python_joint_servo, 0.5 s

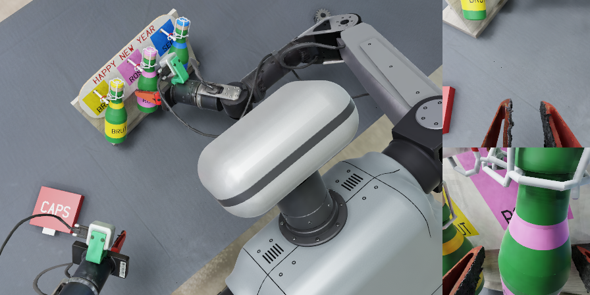R joints 5 153 -65 -108 -59 113, 493 6 124, 81 50 -30, 30 -80 -52, 68. L joints -16 83 -26 29 31 -8, 253 267 192, 40 -58 -71, -82 -57 0, 22. Camera 90 121 1064, 18 -15 -97, -64 -76 0
right.servo_j([0.083, 2.671, -1.133, -1.890, -1.035, 1.979])
right.gripper.move(0.068)
left.servo_j([-0.285, 1.450, -0.457, 0.507, 0.547, -0.143])
left.gripper.move(0.022)

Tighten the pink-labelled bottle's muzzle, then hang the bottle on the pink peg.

right.servo_j([0.065, 2.552, -0.912, -1.876, -1.112, 1.913])
